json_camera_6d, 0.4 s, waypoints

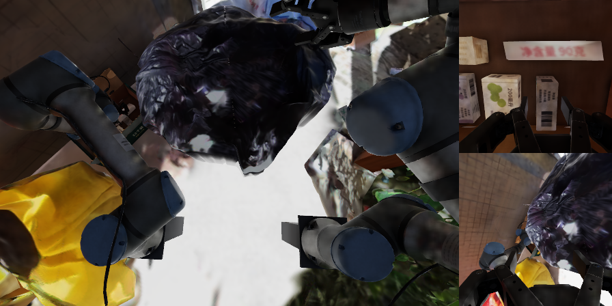R 107 -243 399, -63 -21 75, 72 23 66, 82. L -616 -196 1212, 1 27 96, 64 -74 20, 52. Camera 1183, -2 -28 -96
{"right": {"position": [0.107, -0.243, 0.399], "rotation": [0.308, -0.951, -0.003, 0.716, 0.230, 0.659], "gripper": 0.082}, "left": {"position": [-0.616, -0.196, 1.212], "rotation": [-0.771, -0.610, 0.183, 0.637, -0.744, 0.201], "gripper": 0.052}}

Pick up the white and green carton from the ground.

{"right": {"position": [0.182, -0.322, 0.477], "rotation": [0.287, -0.957, -0.036, 0.848, 0.236, 0.475], "gripper": 0.082}, "left": {"position": [-0.616, -0.195, 1.212], "rotation": [-0.772, -0.609, 0.183, 0.635, -0.745, 0.202], "gripper": 0.051}}
